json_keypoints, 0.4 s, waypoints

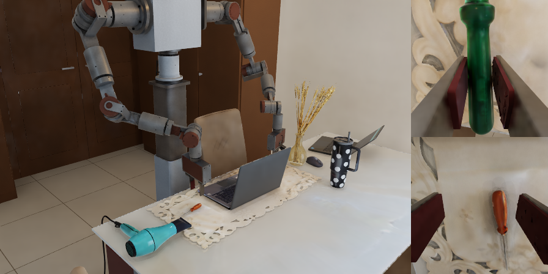R 334 -131 83, -7 11 -99, 99 -9 -7, 59. L 343 458 60, 0 0 -100, 23 -97 1, 18. Base. Camera 1423 -1159 882, -67 66 -34, 70 71 0
{"right": {"points": [341.4, -144.0, 202.3, 294.2, -127.6, 86.3, 373.0, -134.7, 80.3]}, "left": {"points": [342.4, 458.7, 180.1, 347.4, 439.5, 60.2, 338.6, 476.7, 60.0]}, "base": [0.0, 0.0, 0.000]}

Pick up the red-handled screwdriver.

{"right": {"points": [355.5, -180.2, 177.1, 315.1, -184.7, 57.4, 394.0, -176.9, 56.7]}, "left": {"points": [342.3, 458.8, 180.1, 346.8, 441.9, 60.2, 338.9, 474.7, 60.0]}, "base": [0.0, 0.1, 0.000]}
